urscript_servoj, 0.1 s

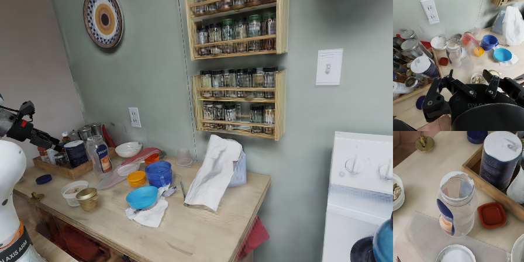R joints 27 -23 32 -158 -51 134 -60, 322 260 213, 66 -29 -69, -41 -91 -2, 87. Camera -97 -643 516, 80 50 -34, 50 -86 -10
servoj([0.4796, -0.4013, 0.5580, -2.7543, -0.8907, 2.3371, -1.0477])
rq_move(0)

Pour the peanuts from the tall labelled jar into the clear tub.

servoj([0.6391, -0.5826, 0.4291, -2.7523, -0.5456, 2.2071, -1.3260])
rq_move(1)
